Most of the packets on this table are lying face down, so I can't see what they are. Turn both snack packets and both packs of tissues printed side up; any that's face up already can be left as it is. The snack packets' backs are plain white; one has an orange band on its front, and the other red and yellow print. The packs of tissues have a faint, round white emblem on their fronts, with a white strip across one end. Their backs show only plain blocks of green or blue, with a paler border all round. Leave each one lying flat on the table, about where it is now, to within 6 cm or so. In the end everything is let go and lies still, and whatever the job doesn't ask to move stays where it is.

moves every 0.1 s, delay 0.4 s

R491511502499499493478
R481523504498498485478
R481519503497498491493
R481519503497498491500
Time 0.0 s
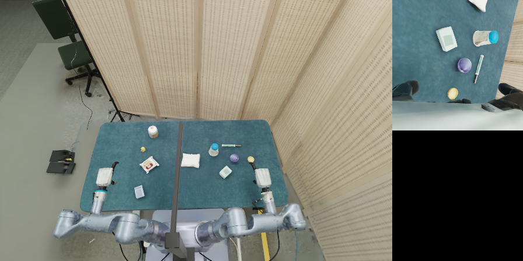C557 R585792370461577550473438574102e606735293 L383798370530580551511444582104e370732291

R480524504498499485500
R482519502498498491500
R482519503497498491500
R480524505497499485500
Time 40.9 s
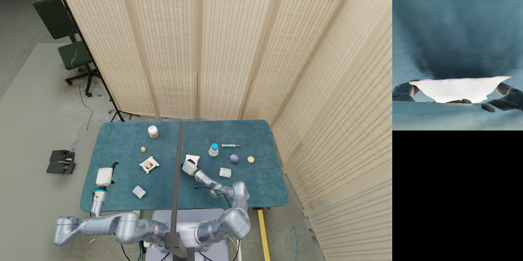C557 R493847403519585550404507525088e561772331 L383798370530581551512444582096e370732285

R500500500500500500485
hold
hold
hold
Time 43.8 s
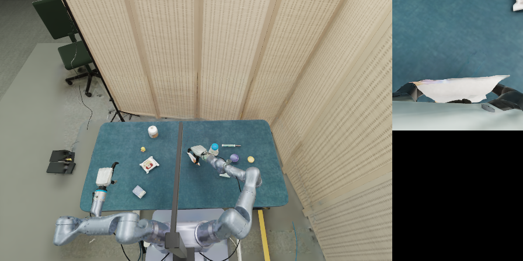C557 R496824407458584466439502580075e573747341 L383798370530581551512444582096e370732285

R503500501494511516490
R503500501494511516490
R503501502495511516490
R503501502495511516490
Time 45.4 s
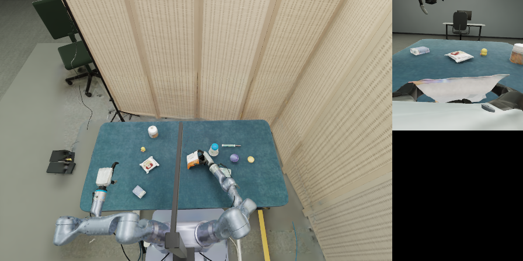C557 R500830410400507495494496600075e564783313 L383798370530581551511444582097e370732285

R499502500
R499502500
R500502500
hold
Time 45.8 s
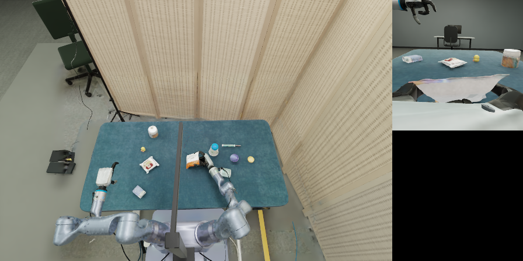C557 R501834410400496502502496600075e557785312 L383798370530581551511444582097e370732285

hold
hold
hold
hold
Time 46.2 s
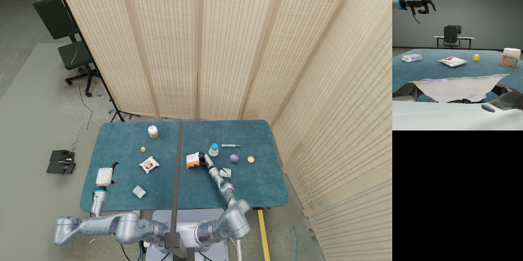C557 R501835410400496502502496600075e556785313 L383798370530581551511444582097e370732285

hold
R500500501500500500532
R500500501500500500532
R500500500500500500517
R500500500500500500505
hold
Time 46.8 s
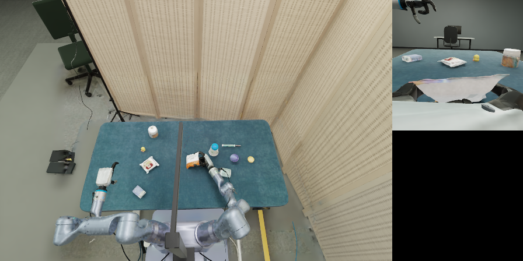C557 R501835410400495502502496600077e556785314 L383798370530581551511444582097e370732285

hold
hold
R500504500499500492500
R500507500498501484500
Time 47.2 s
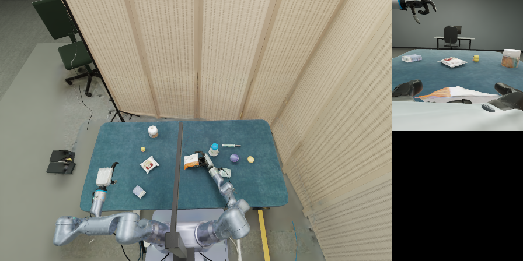C557 R501834410400495502502496600094e556785314 L383798370530581551511444582097e370732285

R501508499497502482500
R502509499496503483500
R502507499495499485500
R501504500496500492500
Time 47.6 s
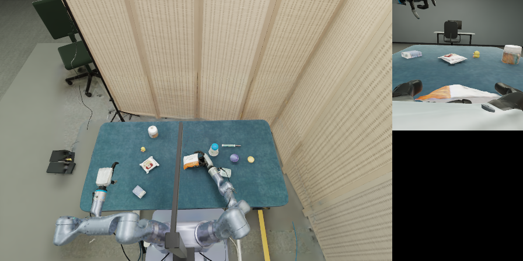C557 R500835410400504502502495600094e557786312 L383798370530581551511444582097e370732285

R501501500498501497500
R499502499502504498500
R499504499502504491500
R500511497501502480500
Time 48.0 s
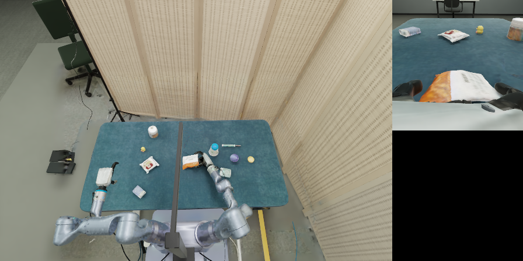C557 R501838410404527501500499600095e559787308 L383798370530581551511444582097e370732285

R502510500502502474500
R501506501501500476500e511485527
R501508500498501480500e511481534
R504508501499500478500
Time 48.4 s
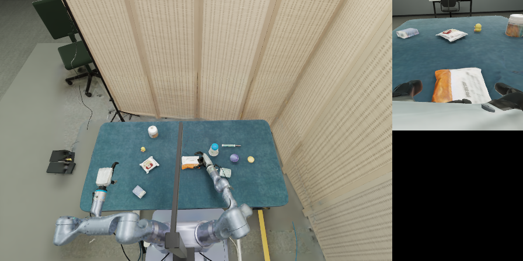C557 R501839410405531503504502600095e559786309 L383798370530581551511444582097e370732285

R502508500498501481500
R504506499498501482500
R507506499498501482500e490485526
R513503499498501484500e495483526
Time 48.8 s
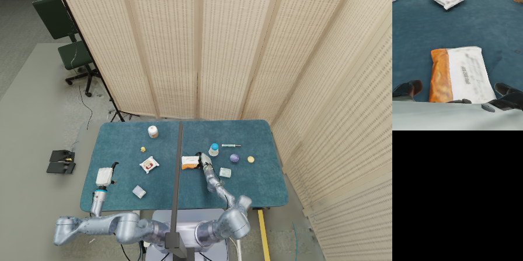C557 R502843410420560505506500600095e560782317 L383798370530581551511444582097e370732285

R518500500499500483500
R526483497499500485500
R529468493499500485500
R529456493500501490500e525475516
